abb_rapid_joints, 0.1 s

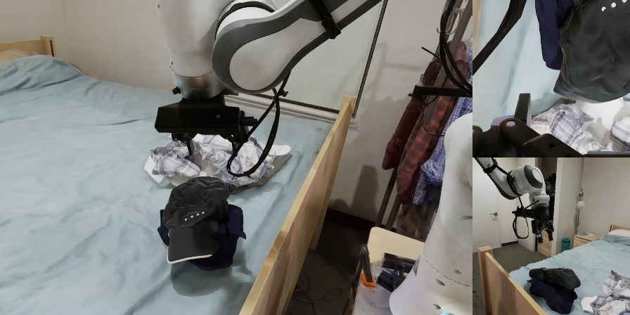R joints 13 -5 -5 -133 -26 121 98, 479 -12 290, -2 -37 -93, 96 26 -12, 88. Camera 222 560 601, 30 -84 -45, -92 -38 9
MoveAbsJ [13.4,-4.6,-5.3,-133.1,-25.9,120.8,97.7], vmax, fine, tool0;
g_MoveTo 88.3;

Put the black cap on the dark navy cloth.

Stop;
